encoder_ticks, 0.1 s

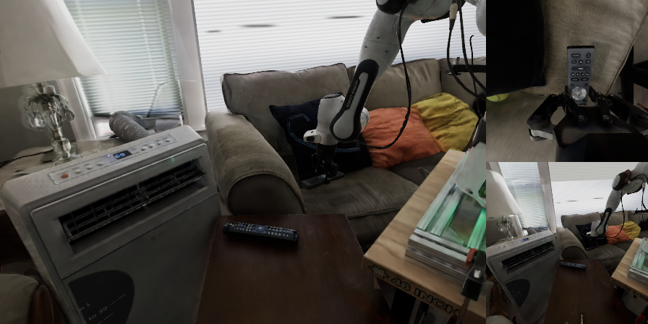R joints -38 67 10 -104 -45 169 -60, 499 -204 -54, 1 1 -100, -95 33 -1, 52. Camera 2 691 524, 66 -60 -44, -69 -72 -6
1614,2813,2160,868,1536,3971,1364,52

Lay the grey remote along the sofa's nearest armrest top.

1605,2640,2178,713,1607,3946,1483,12
